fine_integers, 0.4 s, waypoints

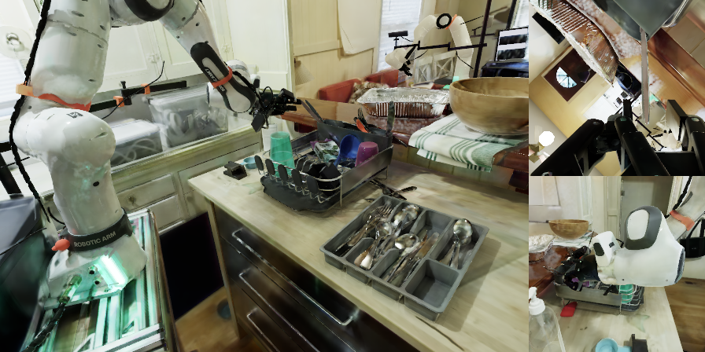R 695 354 235, 96 -3 -28, -18 69 -70, 34. Camera 172 -647 495, 30 84 -44, 92 -38 -10
69478,35415,23532,-7220,17523,-5892,3356

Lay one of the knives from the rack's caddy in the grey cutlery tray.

72752,35652,22333,-7140,17377,-6090,3351
